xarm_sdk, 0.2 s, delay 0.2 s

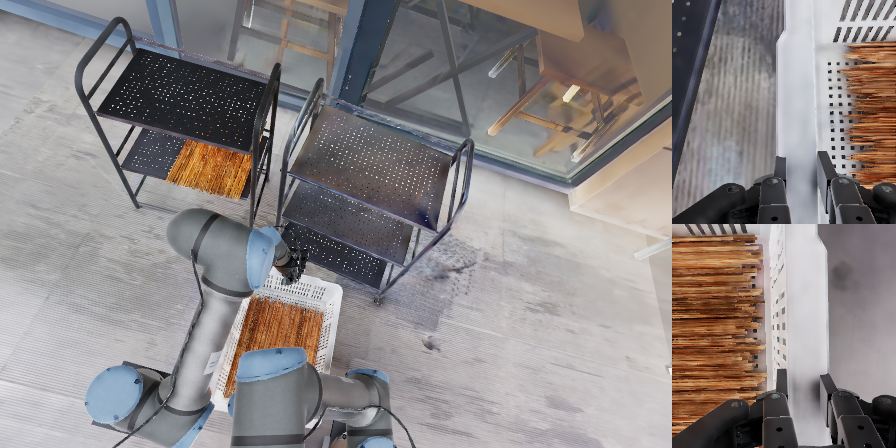R 50 -29 139, 1 -21 -98, -100 -7 1, 22. L 525 5 136, 2 -40 -91, -100 -7 0, 22. Camera 3 3 1496, 51 -6 -86, 23 -95 20
right.set_servo_cartesian([50.1, -29.4, 139.1, 179.7, -12.0, -86.1])
right.set_gripper_position(214)
left.set_servo_cartesian([525.3, 4.6, 136.5, 179.8, -23.9, -86.1])
left.set_gripper_position(215)

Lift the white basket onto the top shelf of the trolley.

right.set_servo_cartesian([62.3, -56.5, 173.0, 180.2, -12.1, -77.1])
right.set_gripper_position(2)
left.set_servo_cartesian([526.7, 51.0, 172.8, 179.8, -23.8, -76.9])
left.set_gripper_position(4)
